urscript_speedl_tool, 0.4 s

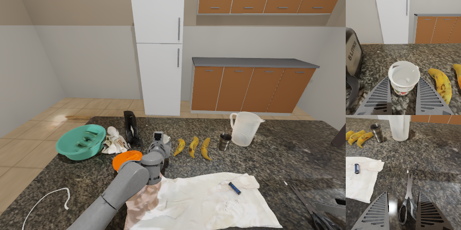R 529 500 229, -12 82 56, 98 3 18, 78. L -57 569 584, 4 50 86, 100 0 -5, 69. Base. Camera 612, 0 54 84, 100 0 0

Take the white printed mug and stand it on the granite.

speedl(in_tool([-0.090, 0.037, 0.074, -0.16, -0.07, 0.14]), a=5) # right
rq_move(84) # right
speedl(in_tool([-0.008, -0.003, 0.008, 0.01, 0.01, -0.01]), a=5) # left
rq_move(43) # left
set_base([0.000, 0.000, 0.000])
